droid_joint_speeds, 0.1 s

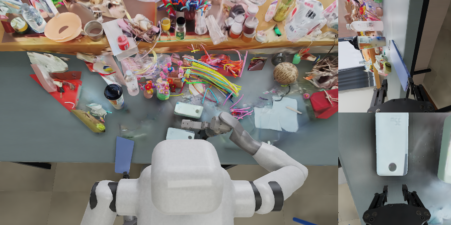R joints 21 44 -54 -113 -18 59 63, 285 -115 55, 3 24 -97, 99 -16 -1, 31. L joints 61 20 26 -89 54 25 64, 94 248 37, 96 17 -22, -21 -8 -97, 46. Camera 5 47 1256, 32 -1 -95, 0 -100 1

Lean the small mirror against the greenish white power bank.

[0.00, 0.00, 0.00, 0.00, 0.00, 0.00, 0.00, 0.57, -0.08, -0.08, -0.02, 0.20, 0.08, -0.01, 0.11, 0.37]
